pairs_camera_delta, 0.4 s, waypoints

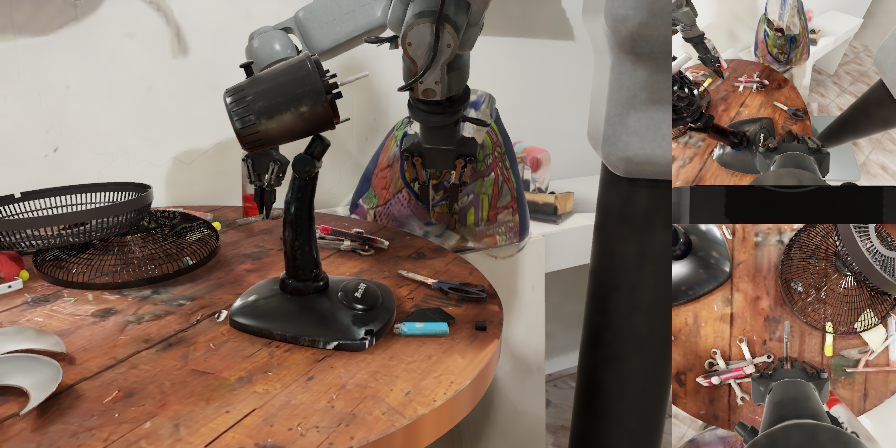R -140 -21 1355, -5 98 22, -87 -15 47, 14. L 139 -24 926, 11 67 73, 98 7 -21, 26. Camera 411, 1 -96 -28

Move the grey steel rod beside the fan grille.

R: position x=-6 y=+40 z=+7 rotation rx=+0.5 ry=+1.6 rz=-0.1 grip=-14 | L: position x=+0 y=+0 z=+0 rotation rx=+0.0 ry=+0.0 rz=+0.1 grip=-1
